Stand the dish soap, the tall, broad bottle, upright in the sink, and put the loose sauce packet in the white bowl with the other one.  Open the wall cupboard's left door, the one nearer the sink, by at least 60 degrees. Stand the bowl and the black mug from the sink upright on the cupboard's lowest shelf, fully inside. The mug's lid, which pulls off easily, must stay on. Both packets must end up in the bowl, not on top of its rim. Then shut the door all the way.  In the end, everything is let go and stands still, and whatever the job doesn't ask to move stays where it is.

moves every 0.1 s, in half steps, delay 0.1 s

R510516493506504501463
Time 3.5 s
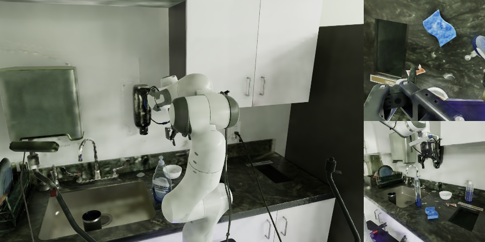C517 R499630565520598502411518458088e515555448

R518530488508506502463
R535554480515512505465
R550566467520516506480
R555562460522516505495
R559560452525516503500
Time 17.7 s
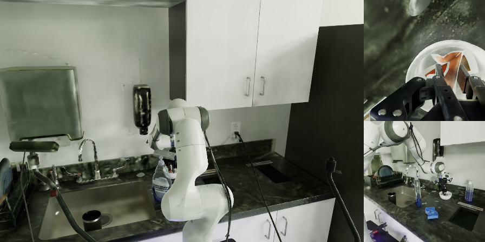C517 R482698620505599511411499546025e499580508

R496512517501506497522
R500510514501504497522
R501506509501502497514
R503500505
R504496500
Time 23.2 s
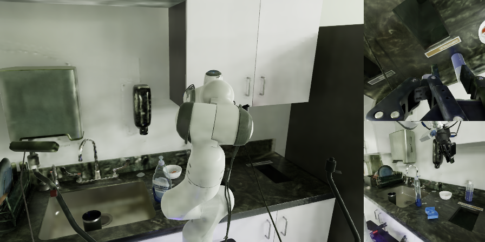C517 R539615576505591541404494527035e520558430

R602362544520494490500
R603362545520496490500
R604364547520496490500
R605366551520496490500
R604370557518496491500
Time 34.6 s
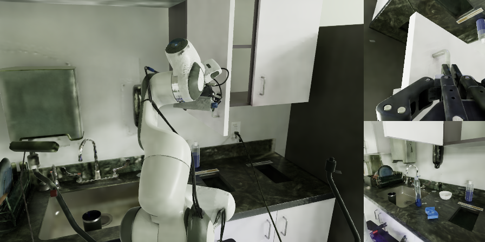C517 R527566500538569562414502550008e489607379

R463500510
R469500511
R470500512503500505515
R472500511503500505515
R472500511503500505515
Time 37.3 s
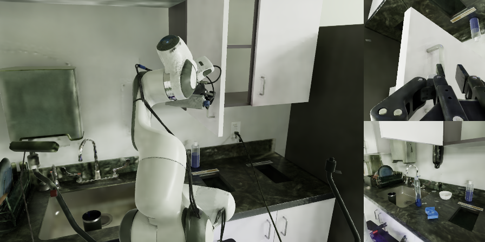C517 R519562499536568564413500549023e488608378

R460456457495498503540e516476506
R456468469493494504540e522470505
R447492492489486509540
R437510510488482510540
R431524523484476513539
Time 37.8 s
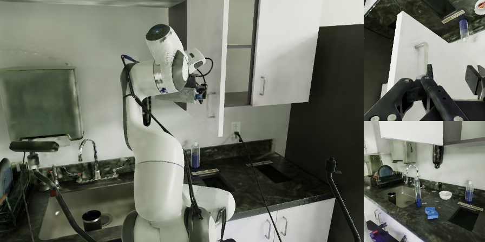C517 R509556493531568566409499542055e490607378

R429534530483474511527
R434536531485476510515
R435540532484474508500
R435544535484474508500
R436546537487472509500
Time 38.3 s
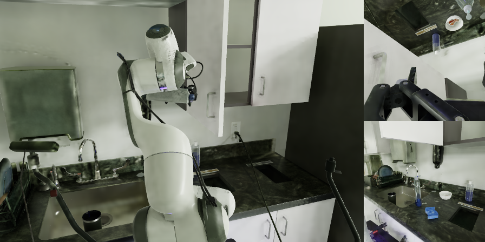C517 R494562498513575565403496524087e497603378

R435544540488470508500
R435546542488470508500
R438544540489470505500
R437546543489468505500e546464516
R436546544489466505500e546460520
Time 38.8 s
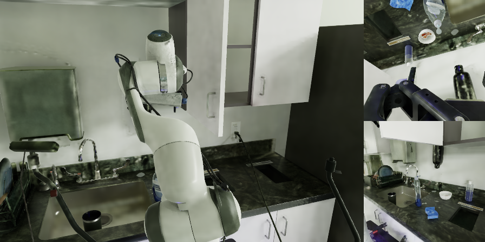C517 R478569503496580560401490506087e504598380

R436544544489466505500
R435548542487466506500
R435550542490466507500
R437550543490468507500
R439554542492466505500
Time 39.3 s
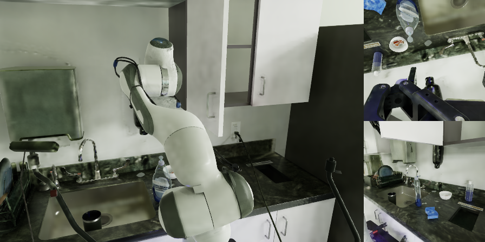C517 R462578510477583551403483483087e513591384

R440556539492466505500
R440556536492466505500
R441560534493466507500
R440564532495464508500
R444564531495466508500
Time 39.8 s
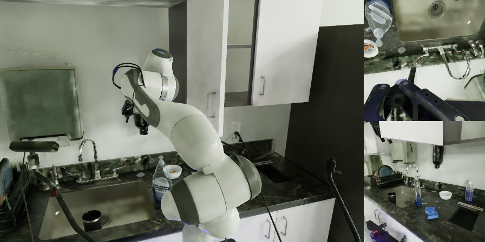C517 R449587514463583542409477466087e518585388

R445568529497466507500
R446572528498466508500
R448570526498466508500
R450576525498464508500
R450576523499464510500
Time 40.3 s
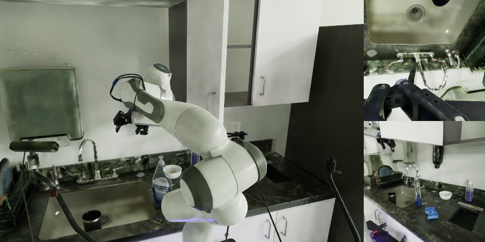C517 R436599517450581531420471448087e523579395

R453576523499464510500
R455580522499466510500
R456582521500466512500
R455584519500464512500e527450585
R473560517501474509500e520462568
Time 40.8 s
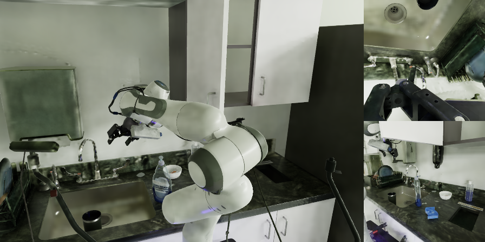C517 R425613519439577519435465432087e527571405

R475562516503474508500
R475566516505474508500
R470578517507470510500
R479566516506476506500
R482572516506476506500
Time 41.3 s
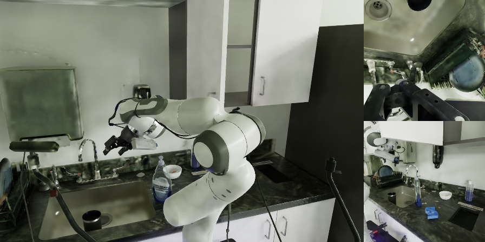C517 R417627519432573508451463421087e530565418

R480576517509474506500
R478586517510472508500
R486570519508478505500
R488574518509478503500
R488578518512478504500
